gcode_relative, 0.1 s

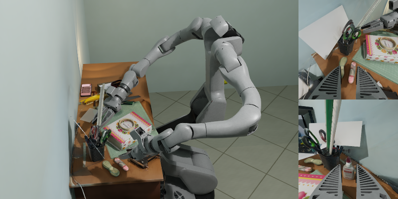R 633 81 100, 60 71 -38, 76 -65 -1, 43. L 498 351 119, 53 -53 -67, -71 -71 0, 47. Camera 510 1569 1261, -9 -82 -56, -99 10 0

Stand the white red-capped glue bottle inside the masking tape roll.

T1 G91 G1 X-0.7 Y1.6 Z0.8 A0.0 B0.0 C0.0 S44.2
T2 G91 G1 X0.0 Y0.0 Z0.0 A0.0 B0.0 C0.0 S48.0
